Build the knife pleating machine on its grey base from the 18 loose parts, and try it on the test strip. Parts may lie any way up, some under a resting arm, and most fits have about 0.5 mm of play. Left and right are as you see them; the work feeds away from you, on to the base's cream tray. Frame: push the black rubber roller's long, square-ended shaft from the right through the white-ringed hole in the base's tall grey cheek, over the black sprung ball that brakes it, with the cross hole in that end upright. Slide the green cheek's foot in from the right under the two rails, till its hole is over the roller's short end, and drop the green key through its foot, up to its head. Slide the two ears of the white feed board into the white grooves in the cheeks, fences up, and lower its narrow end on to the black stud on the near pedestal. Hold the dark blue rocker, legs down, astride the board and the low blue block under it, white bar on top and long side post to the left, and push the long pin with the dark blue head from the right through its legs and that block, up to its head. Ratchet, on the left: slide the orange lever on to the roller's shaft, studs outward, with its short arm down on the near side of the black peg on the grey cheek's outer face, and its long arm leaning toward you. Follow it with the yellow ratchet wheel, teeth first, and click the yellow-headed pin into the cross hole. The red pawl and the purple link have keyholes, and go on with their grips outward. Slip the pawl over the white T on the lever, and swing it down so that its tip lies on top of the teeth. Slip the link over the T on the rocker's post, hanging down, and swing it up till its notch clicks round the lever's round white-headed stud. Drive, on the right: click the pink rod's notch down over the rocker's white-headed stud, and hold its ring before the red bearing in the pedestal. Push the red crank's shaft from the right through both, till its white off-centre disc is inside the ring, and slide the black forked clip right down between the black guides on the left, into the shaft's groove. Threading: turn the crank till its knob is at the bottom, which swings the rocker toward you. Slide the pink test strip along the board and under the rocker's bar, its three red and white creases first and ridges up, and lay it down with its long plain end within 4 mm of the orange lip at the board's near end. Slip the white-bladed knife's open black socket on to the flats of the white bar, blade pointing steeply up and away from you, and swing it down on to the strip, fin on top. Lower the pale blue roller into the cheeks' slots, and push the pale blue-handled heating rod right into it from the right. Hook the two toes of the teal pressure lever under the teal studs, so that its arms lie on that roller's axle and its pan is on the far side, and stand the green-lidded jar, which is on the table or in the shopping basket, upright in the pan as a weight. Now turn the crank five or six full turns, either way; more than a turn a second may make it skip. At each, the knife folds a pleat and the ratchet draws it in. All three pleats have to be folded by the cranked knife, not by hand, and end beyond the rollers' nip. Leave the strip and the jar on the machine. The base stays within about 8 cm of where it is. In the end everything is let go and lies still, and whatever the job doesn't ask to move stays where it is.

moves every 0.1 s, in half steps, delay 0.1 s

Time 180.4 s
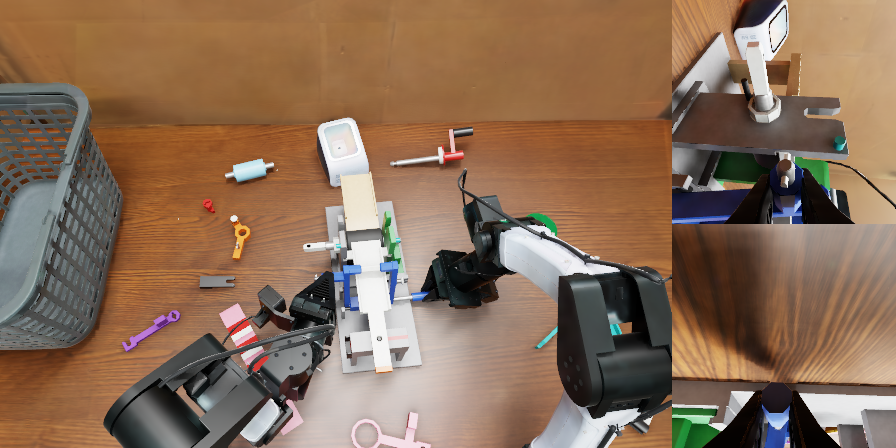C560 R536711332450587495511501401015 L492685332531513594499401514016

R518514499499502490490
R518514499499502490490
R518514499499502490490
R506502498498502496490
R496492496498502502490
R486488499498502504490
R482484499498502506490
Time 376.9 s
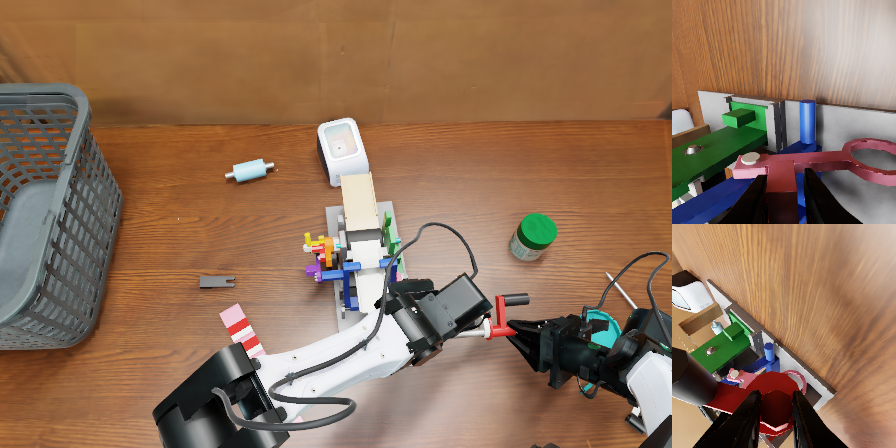C560 R568695312438559552507570429019 L526690325507581558509558419014

hold
hold
hold
L500500498500500500506
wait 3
L500498502494500498490
L500494504486500495490
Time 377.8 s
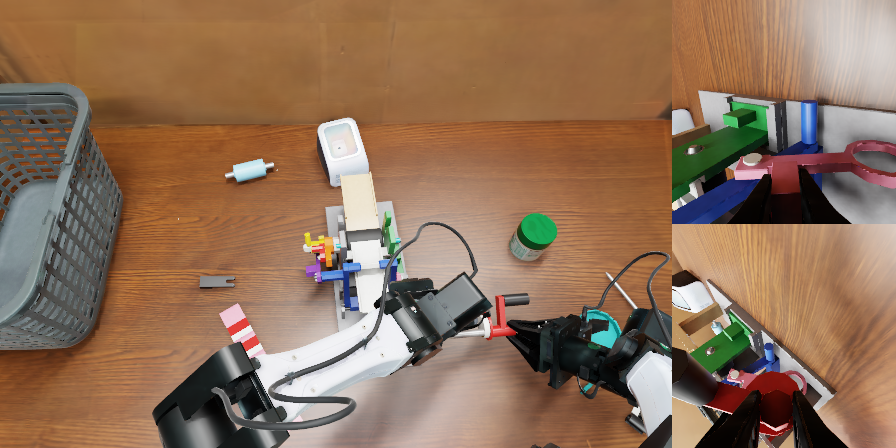C560 R568695312438559552507570429019 L526690325507581558509558419014

L502490506480500493490
L503490510476500493490
L505492510476500493490
L507492510476500495490
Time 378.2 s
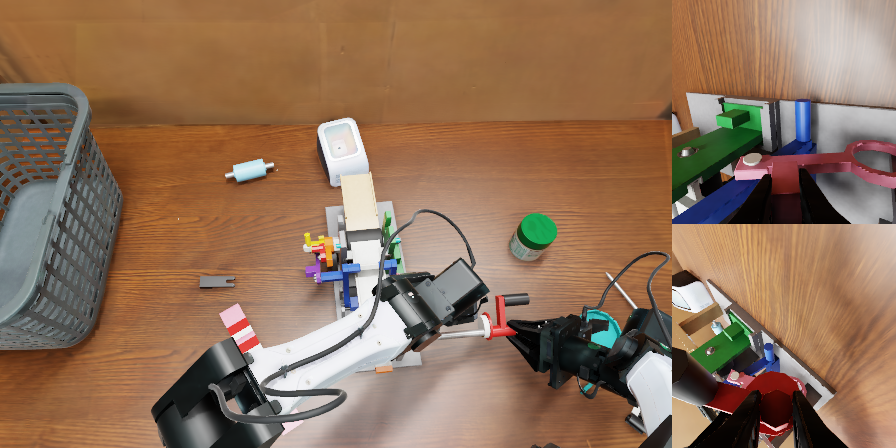C560 R568695312438559552507570429019 L526688325509587548509547412013

L507492510476500495490
L507492510476500493490
L505494510476500493490
L505492510476500493490
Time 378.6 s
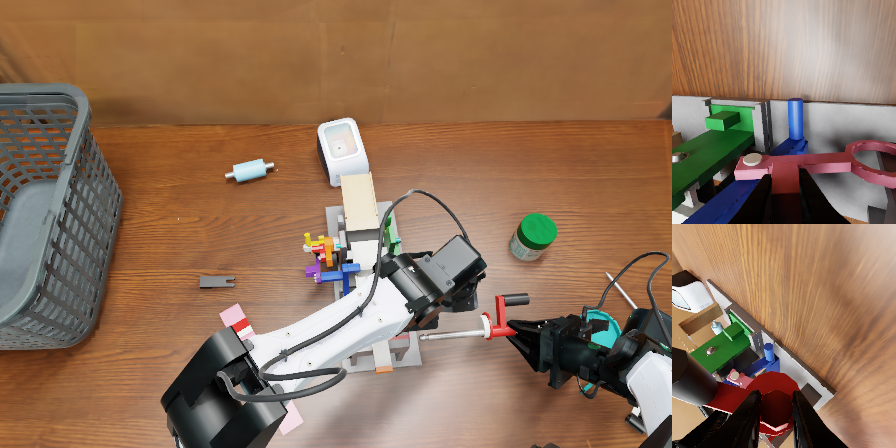C560 R568695312438559552507570429019 L526687326510593536510535407013

L505494510476500495490
L505494510476500495490
L505494510478500493490
L505494510478500493490
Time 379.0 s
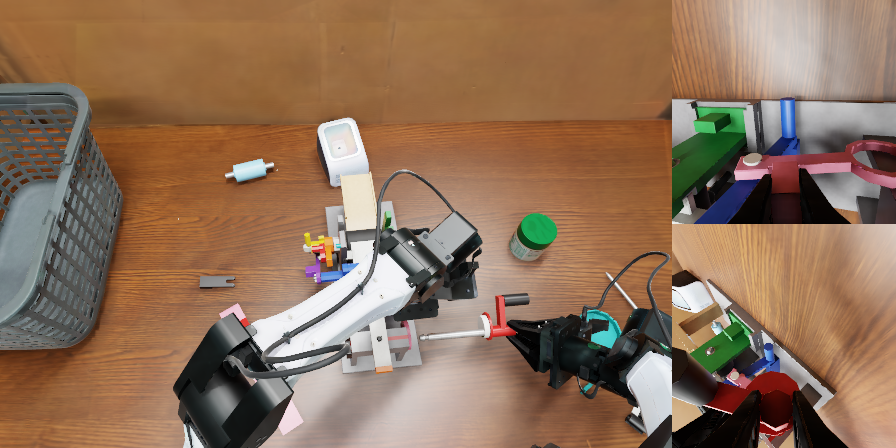C560 R568695312438559552507570429019 L526686327511596524511523403013

L504494508478500495490
L505494510480500495490
L504494508480500495490
L502494508480500495490
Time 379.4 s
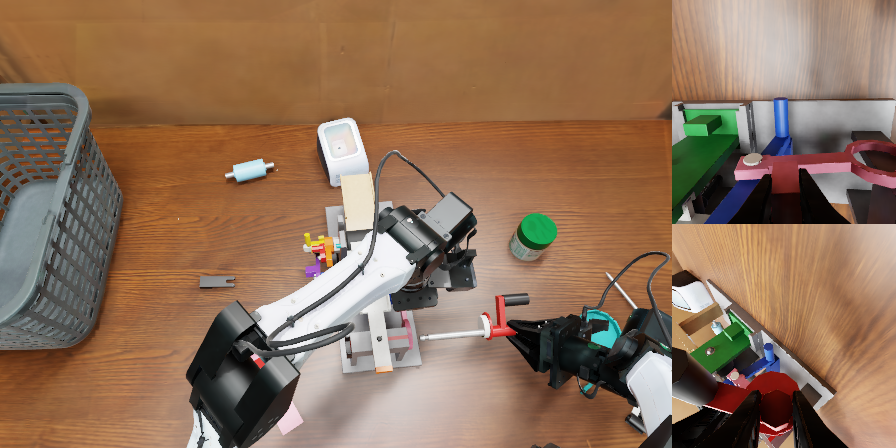C560 R568695312438559552507570429019 L526685328513598513511512401013

L504494506486500495490
L504496506492500496490
L504498504
L504498504
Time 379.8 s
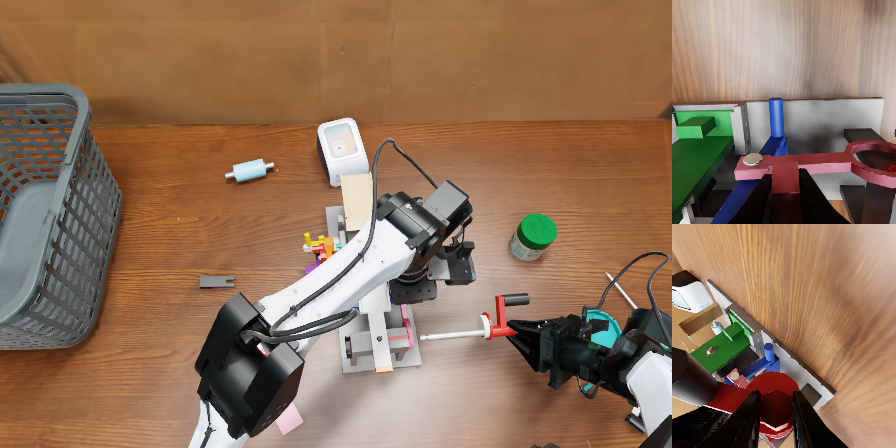C560 R568695312438559552507570429019 L526685328513599508511506401013

L502498504
L502498504
L502498504
L502498504
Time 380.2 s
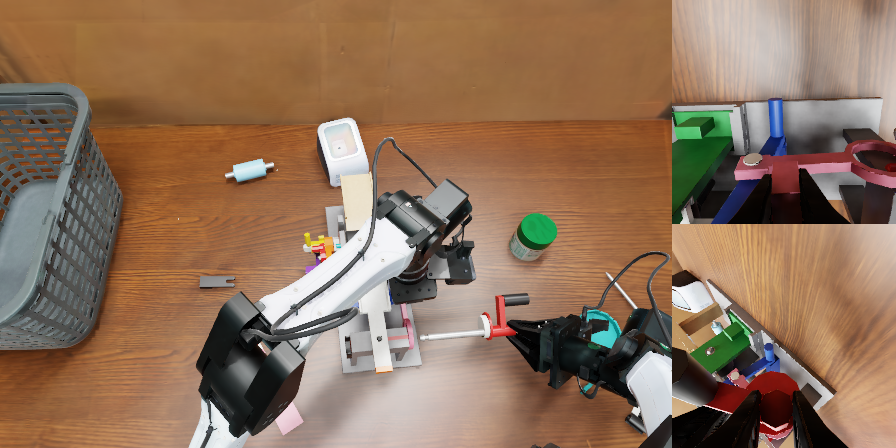C560 R568695312438559552507570429019 L526685328514599507511505401013

L502498504
L502498502
hold
hold
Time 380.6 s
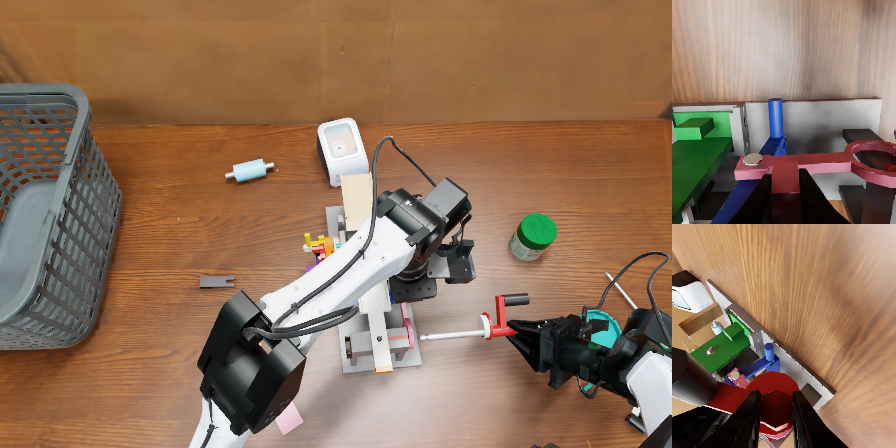C560 R568695312438559552507570429019 L526685328514599506511505401014

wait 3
R490500501
R480500499
R474500495498498500490
R476500493494500502490
R480502495494502502490
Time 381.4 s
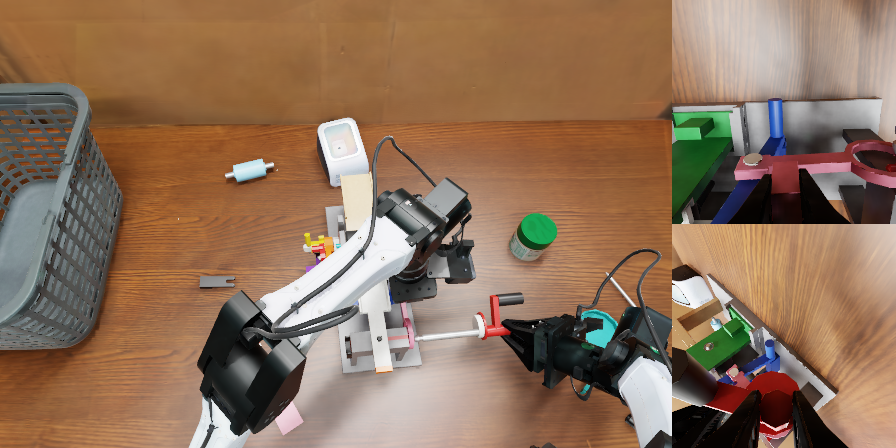C560 R564694312438559552509571430019 L526685328514599506511505401014

R482504497
R482504497
R482504495494502502490
R486504495
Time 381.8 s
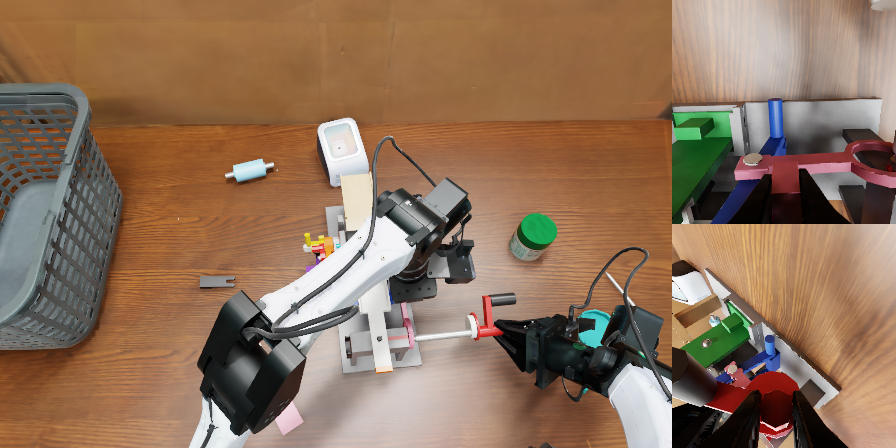C560 R561694312438559552508571430019 L526685328514599506511505401014

R494504496
R498504498
hold
hold
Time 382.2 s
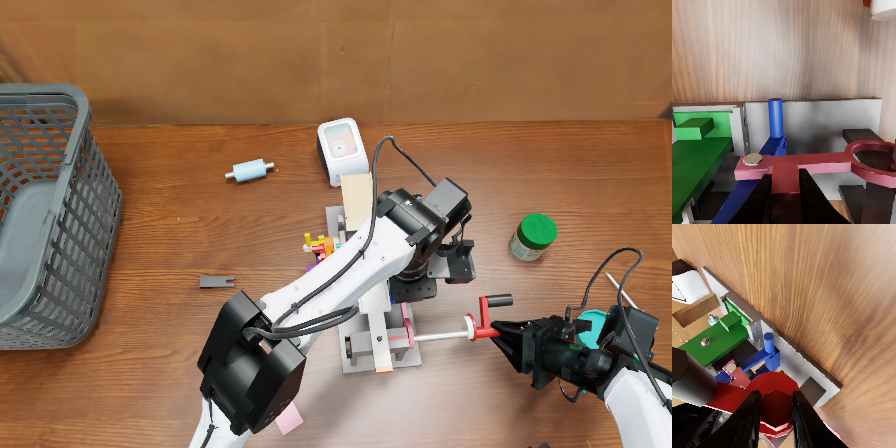C560 R561694311438559552508570429019 L526685328514599506511505401014

hold
hold
hold
hold
R494500498500498502490
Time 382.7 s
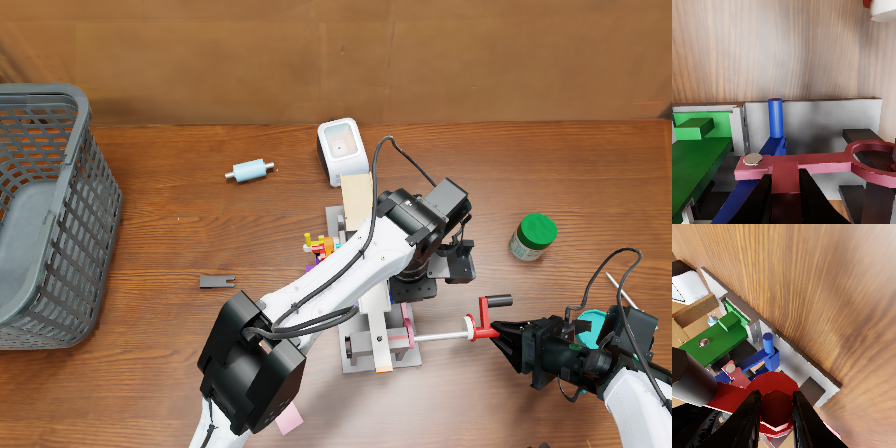C560 R561694311438559552507570429019 L526685328514599506511505401014

R488500497500496504490
R488500497
R484498497
R480498495
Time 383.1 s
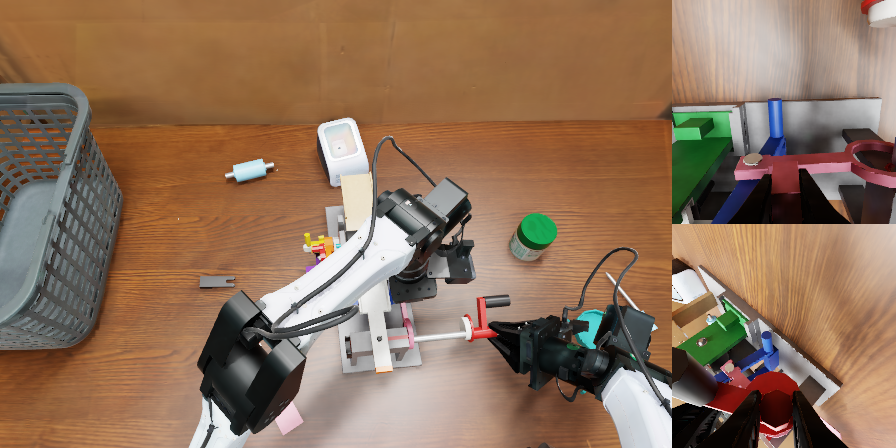C560 R559695311437559551507569428019 L526685328514599506511504401014

R484498495
R484498495
R480498495
R482498495
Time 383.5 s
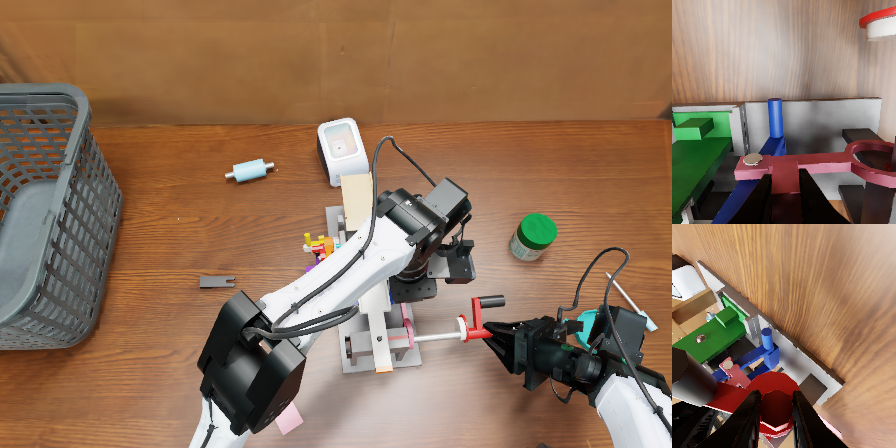C560 R557694311437559551508570429019 L526685328514599506511504401014

R484500495
R482500495
R484498495
R484498495
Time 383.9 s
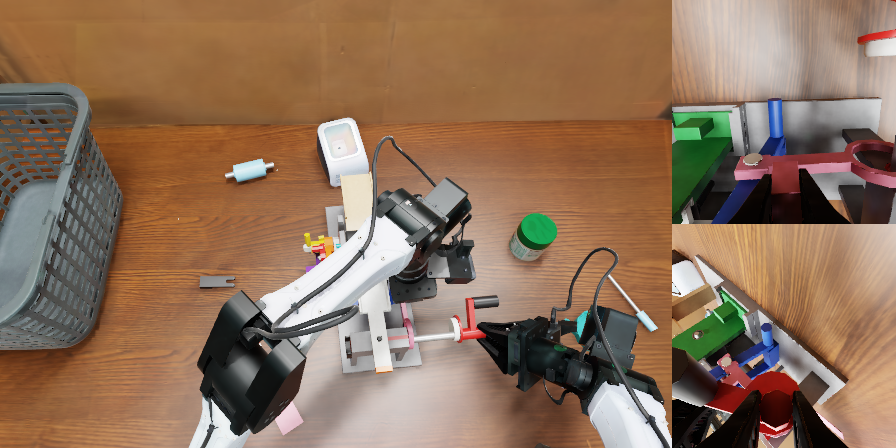C560 R555694311437559551507570429019 L526685328514599506511504401014

R482498495
R484498495
R484500495
R482500495
